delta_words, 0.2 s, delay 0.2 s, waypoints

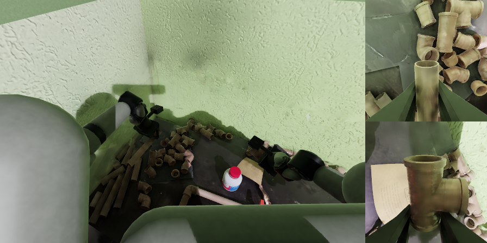R 323 592 363, -1 84 55, 69 -39 61, 34. L -134 578 482, 30 94 15, 82 -17 -55, 25. Base. Camera 694, -1 71 70, 100 1 0

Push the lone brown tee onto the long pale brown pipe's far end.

R left 46 up 5 away 30 tipaway 5 ccw 8 tipright 5 close 34 L right 12 up 1 near 2 tipnear 1 cw 8 tipright 2 close 25
